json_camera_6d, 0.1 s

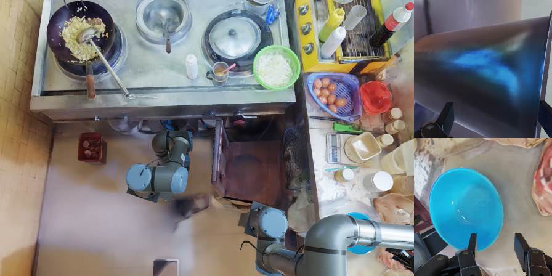R 750 467 1235, -25 -1 97, 66 73 18, 44. L -212 -56 2215, -22 -70 68, -13 -67 -73, 88. Camera 2303, 0 -26 -97
{"right": {"position": [0.750, 0.467, 1.235], "rotation": [0.708, -0.682, 0.183, 0.659, 0.731, 0.178], "gripper": 0.044}, "left": {"position": [-0.212, -0.056, 2.215], "rotation": [-0.967, 0.249, -0.058, -0.128, -0.670, -0.731], "gripper": 0.088}}

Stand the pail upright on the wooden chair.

{"right": {"position": [0.750, 0.467, 1.235], "rotation": [0.707, -0.683, 0.183, 0.659, 0.731, 0.177], "gripper": 0.044}, "left": {"position": [-0.210, -0.043, 2.212], "rotation": [-0.967, 0.246, -0.067, -0.126, -0.691, -0.712], "gripper": 0.071}}
